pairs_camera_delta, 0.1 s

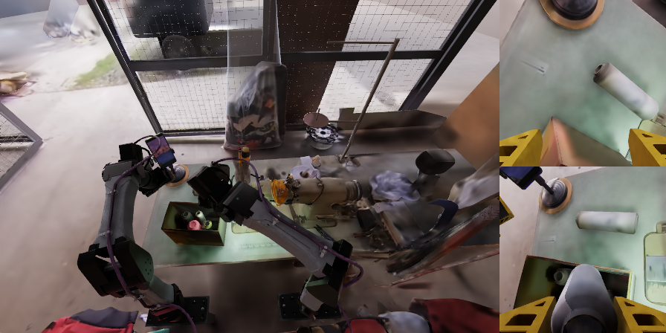R -125 88 641, -35 -1 94, 93 13 35, 33. L -340 66 764, 6 20 98, 81 -58 7, 56. Camera 1196, -2 -64 -77

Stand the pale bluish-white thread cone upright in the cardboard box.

R: position x=-7 y=+1 z=+5 rotation rx=-0.9 ry=+5.8 rz=+1.8 grip=-33 | L: position x=+0 y=+0 z=-1 rotation rx=+0.1 ry=+0.0 rz=+0.1 grip=-1
